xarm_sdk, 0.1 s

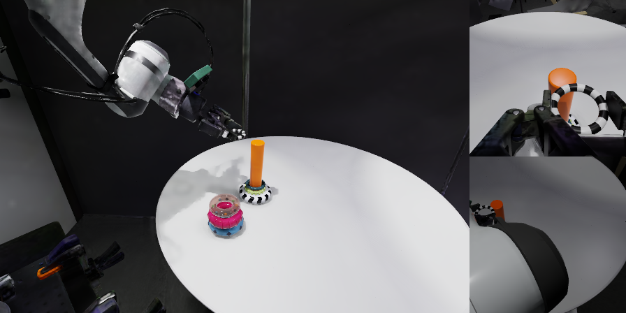R 640 -32 224, 51 -70 -49, -81 -58 -2, 60. Camera 185 -493 500, 61 63 -48, 71 -70 -1
arm.set_servo_cartesian([639.9, -31.9, 223.5, -177.5, -60.3, -56.7])
arm.set_gripper_position(577)

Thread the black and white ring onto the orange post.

arm.set_servo_cartesian([664.0, -54.0, 223.1, -179.9, -60.1, -53.5])
arm.set_gripper_position(187)
